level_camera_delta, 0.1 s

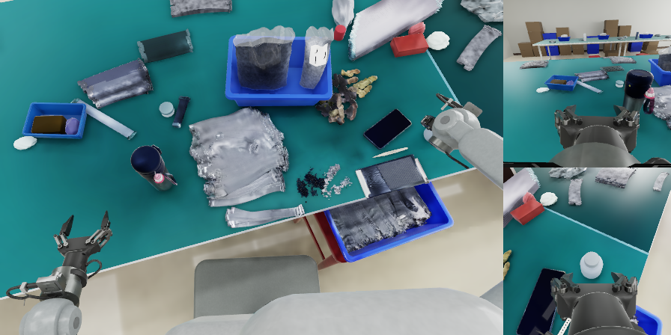R 608 939 497, 39 82 42, 74 -1 -67, 89. L -426 845 201, -12 42 90, 99 0 14, 89. Camera 1035, 0 93 37, 100 0 0

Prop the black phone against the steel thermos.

R498492497501500500501 L500500500500500500501
